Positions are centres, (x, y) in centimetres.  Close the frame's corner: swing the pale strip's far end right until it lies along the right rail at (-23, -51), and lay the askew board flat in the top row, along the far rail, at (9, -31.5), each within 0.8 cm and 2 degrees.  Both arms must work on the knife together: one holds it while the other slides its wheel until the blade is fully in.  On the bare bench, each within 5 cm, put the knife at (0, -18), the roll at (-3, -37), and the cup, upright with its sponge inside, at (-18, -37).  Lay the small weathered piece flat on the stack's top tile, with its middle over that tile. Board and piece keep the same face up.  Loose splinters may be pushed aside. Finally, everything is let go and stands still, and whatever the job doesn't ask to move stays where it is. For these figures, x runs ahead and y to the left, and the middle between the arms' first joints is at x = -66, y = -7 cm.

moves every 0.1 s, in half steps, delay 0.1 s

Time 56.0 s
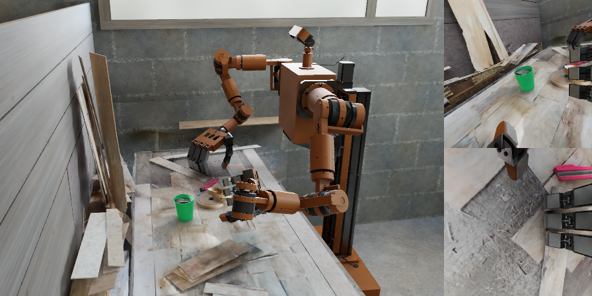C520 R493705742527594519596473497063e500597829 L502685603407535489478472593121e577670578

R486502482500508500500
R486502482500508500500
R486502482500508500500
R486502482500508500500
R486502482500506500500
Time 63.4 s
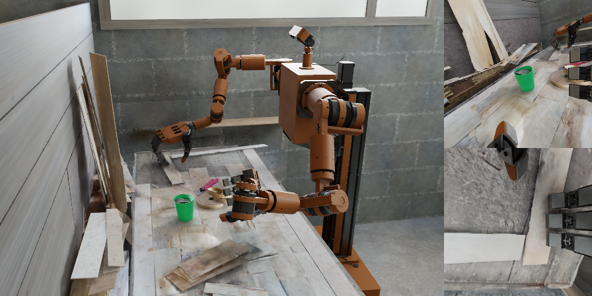C520 R442706770530594513583480448063e502599843 L502685603407535489478472593121e577670578

R489500525
R489500527
R487502527
R487502525
R490500523
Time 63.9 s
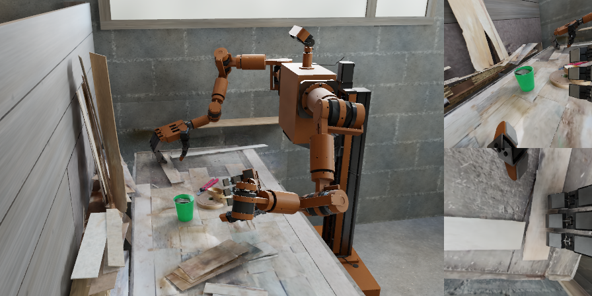C520 R439706777530594513583480448063e503599847 L502685603407535489478472593121e577670578

R489500525
R489502527
R489502525
R490500523
R489500525
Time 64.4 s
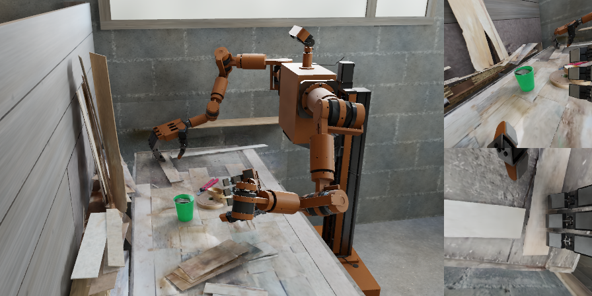C520 R436706783530594513583480448063e505598850 L502685603407535489478472593121e577670578

R489500525
R494502515
R495502514
R492500517
R494500515
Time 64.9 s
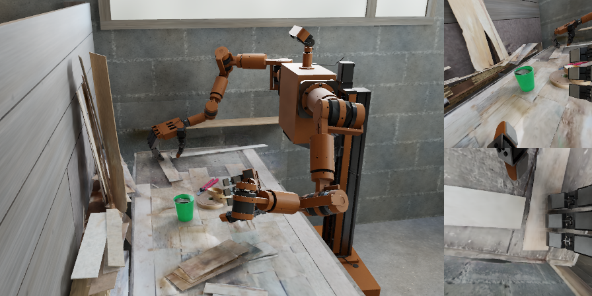C520 R434705787530594513583480448063e506598853 L502685603407535489478472593121e577670578

R494500515
R492500515
R494502515
R497502510
R498476504
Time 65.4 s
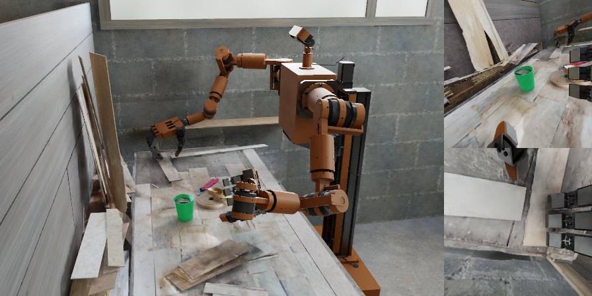C520 R432705791530594513583481448063e506597855 L502685603407535489478472593121e577670578

R500450502
R498462502
R498488500
hold
hold
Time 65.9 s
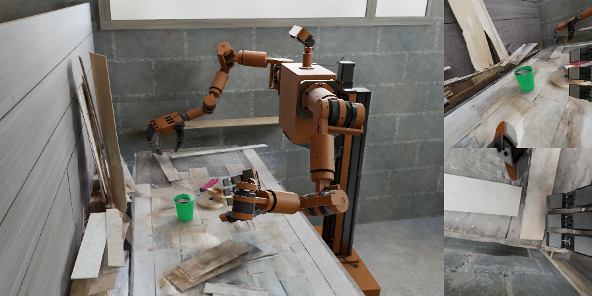C520 R431699792530595513583481448063e507592856 L502685603407535489478472593121e577670578

hold
R505502490e498502496
R518506462496500502500e492514485
R536512427490502503500e485528470
R553516399485502505500e480540458
R570516389483504504500e479550450
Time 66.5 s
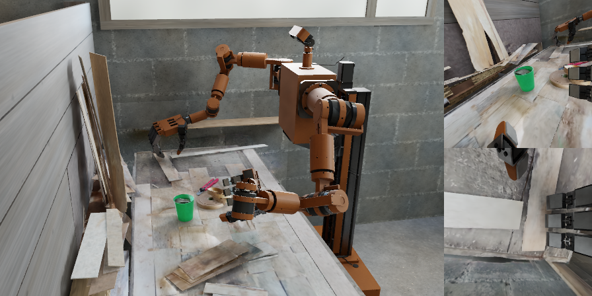C520 R437701783528595509583481448063e506596852 L502685603407535489478472593121e577670578

R578510394482506502500e481552448
R583508398482506500500e486554446
R575504419484508500500e491548453
R565502440488508499500e494540461
R542502466492504499500e498524478
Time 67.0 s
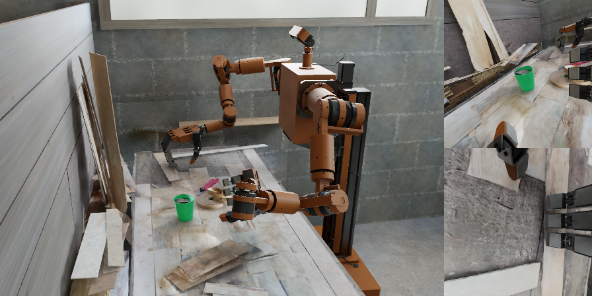C520 R456703757527596493580473447063e502608840 L502685603407535489478472593121e577670578

R516500486e499510492
hold
hold
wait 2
R500508500e500504498
R500524500e501516494
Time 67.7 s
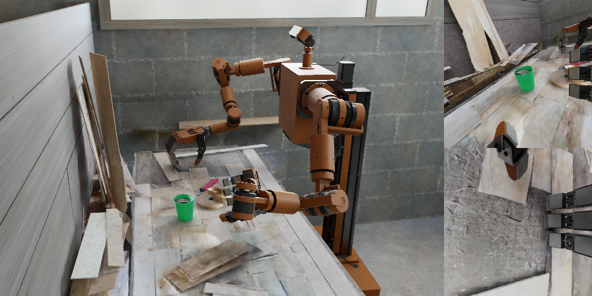C520 R460704754528596490580472446063e501612837 L502685603407535489478472593121e577670578

R500526500e503520494
R502516500e502512498
R502504500
hold
hold
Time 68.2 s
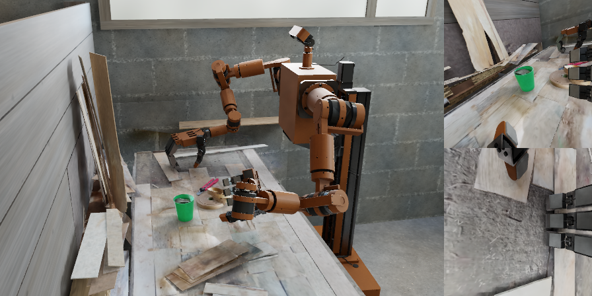C520 R460707754527596490580472447063e502614837 L502685603407535489478472593121e577670578

hold
R492502499
R482502500500502498500
R480502500
R482502498
R482502500502502500500
R480502500
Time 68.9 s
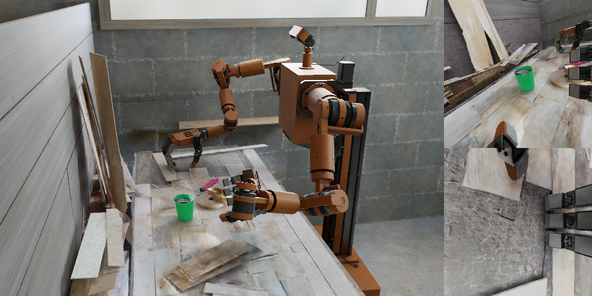C520 R455707753527596489579471446063e501614836 L502685603407535489478472593121e577670578

R480502500500502500500
R482502500
R482504500500502500500
R480504500
R480502500502502500500
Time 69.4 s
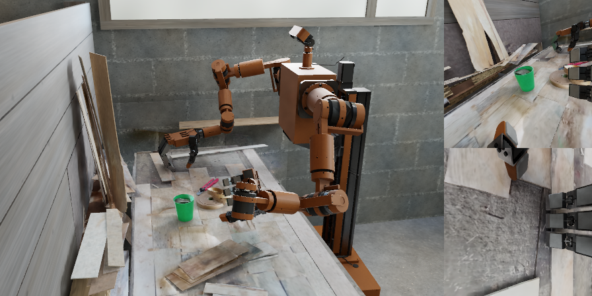C520 R450707753527596488578471445063e501614835 L502685603407535489478472593121e577670578

R484502502
R490504503500502500500
R490502501
R488500501500502500500
R488500501
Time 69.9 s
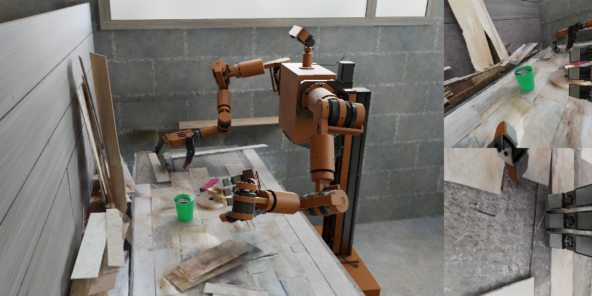C520 R446707753527596488577471443063e501614835 L502685603407535489478472593121e577670578

R490502503
R490502503500502498500
R490500501
R492500501
R492502501
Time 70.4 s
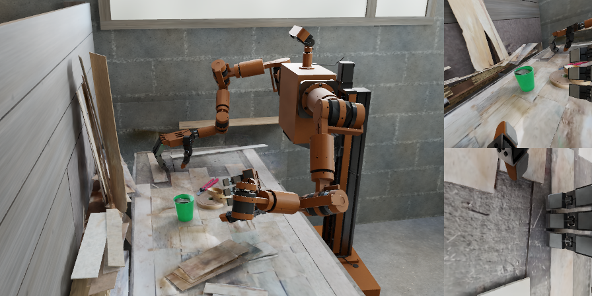C520 R444707753527595488577471443063e501614834 L502685603407535489478472593121e577670578

R492502501502502500500
R494500501
R494500501
R494502501
R496502502
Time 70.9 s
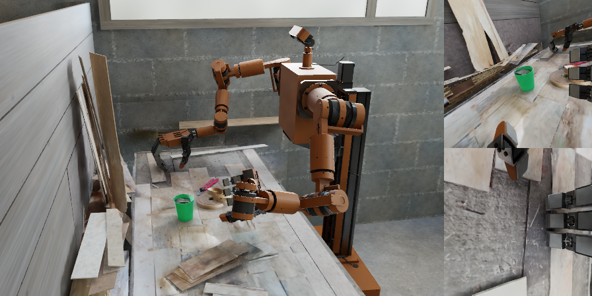C520 R442707753527596488576471442063e501614833 L502685603407535489478472593121e577670578

R496500502
R496500502
R496502502
R496502502500502500500
R496500502
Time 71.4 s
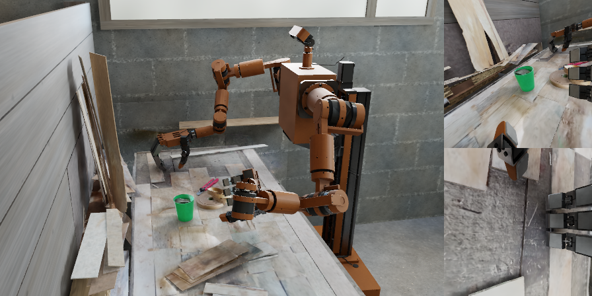C520 R441707753527596488576471442063e501614833 L502685603407535489478472593121e577670578

R496502502
R496502502
R496500504
R496502504
R496502502
